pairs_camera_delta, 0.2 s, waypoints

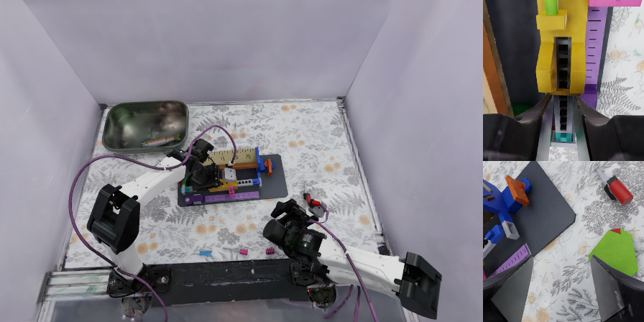R 162 167 911, 19 -56 81, 78 58 23, 68. L -134 94 977, 34 38 86, 10 89 -44, 22. Camera 966, 1 -48 -88

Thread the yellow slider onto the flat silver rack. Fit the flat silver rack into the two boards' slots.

R: position x=+0 y=+0 z=+0 rotation rx=+0.0 ry=+0.1 rz=+0.0 grip=+1 | L: position x=-8 y=+0 z=+0 rotation rx=-0.1 ry=+0.2 rz=-0.2 grip=-22
